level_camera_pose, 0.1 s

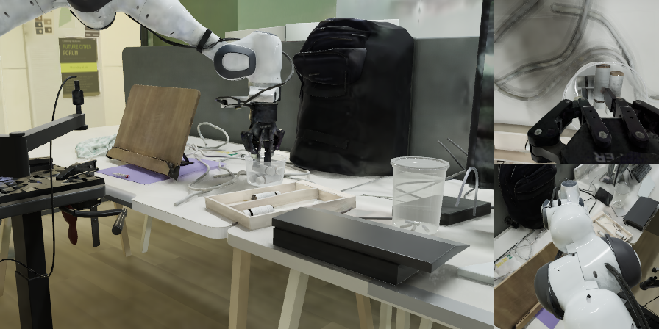R 40 278 1353, -3 100 -1, 80 3 60, 34. Camera 337, 0 21 98, 100 0 0
R510570588497600499580503560034

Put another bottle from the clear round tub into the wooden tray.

R510571587499600500580500560034
